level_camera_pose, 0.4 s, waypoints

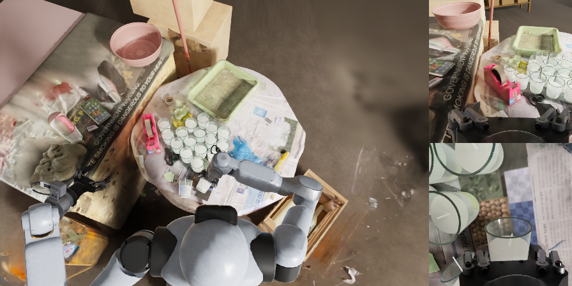R -25 1322 393, -24 97 -1, 84 20 -51, 63. L -431 1035 362, 33 58 75, 91 1 -41, 90. Camera 1347, 2 91 42, 100 -2 0
R494830348476597499584520449063 L392759341533558575591501459090

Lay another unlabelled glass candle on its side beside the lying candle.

R494831348475597499584521449050
